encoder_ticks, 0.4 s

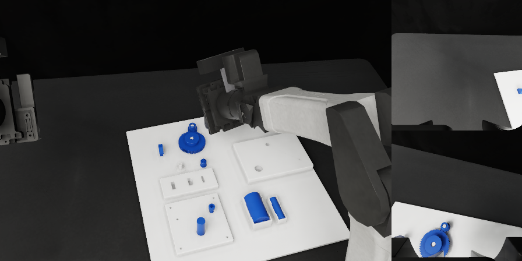R joints 15 104 68 -2 -5 -2, 459 -113 78, 72 28 -63, 35 -94 -2, 40. L joints 1 73 72 -40 1 -1, 342 251 218, 74 -1 -67, 1 -100 2, 74. Camera -126 4 706, 67 -8 -74, -13 -99 0
2219,3234,2817,2021,1994,2020,40,2055,2879,2863,1590,2058,2042,74

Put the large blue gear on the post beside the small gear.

2004,3169,2555,2441,1877,1984,27,2055,2879,2863,1590,2058,2042,74
